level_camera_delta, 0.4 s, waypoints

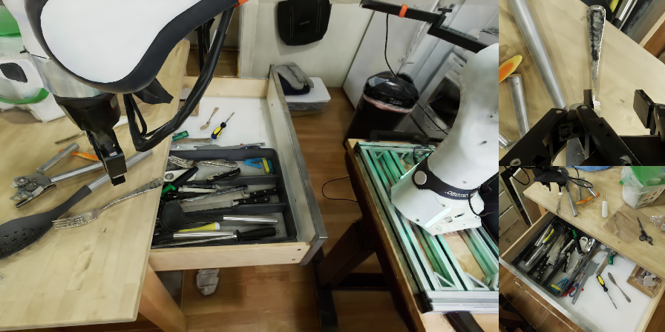R -223 356 283, -8 99 -9, 62 -2 -79, 42. Camera 457, 6 75 66, 100 -7 0

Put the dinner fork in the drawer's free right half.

R473532491506497496499
